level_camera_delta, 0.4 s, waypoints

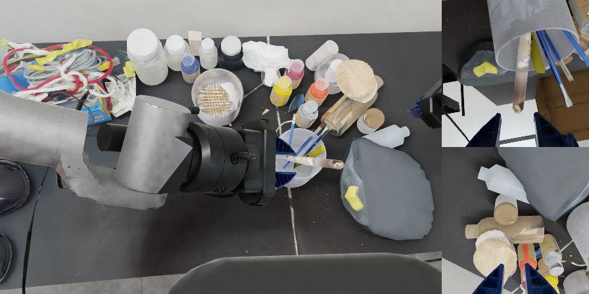R 309 680 231, -14 98 11, -72 -3 -69, 17. L 111 704 142, 70 71 11, -1 -15 99, 27. Camera 885, 0 97 23, 100 0 0

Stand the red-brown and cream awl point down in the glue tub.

R499501499500500500501 L480428500500501509500
